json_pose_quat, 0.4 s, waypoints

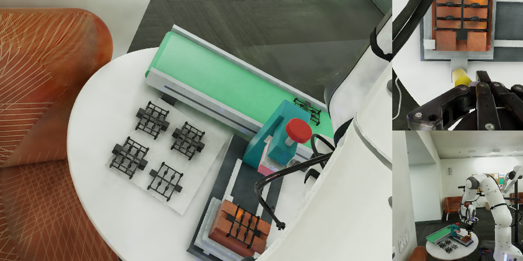R 261 -369 64, 18 10 -98, 79 -60 9, 0. Camera 0 197 702, 52 -50 -69, -30 -86 40
{"arm": {"position": [0.261, -0.369, 0.064], "rotation": [0.004, -0.889, -0.446, -0.103], "gripper": 0.000}}

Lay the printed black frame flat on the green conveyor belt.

{"arm": {"position": [0.286, -0.332, 0.109], "rotation": [0.001, -0.897, -0.439, -0.055], "gripper": 0.044}}
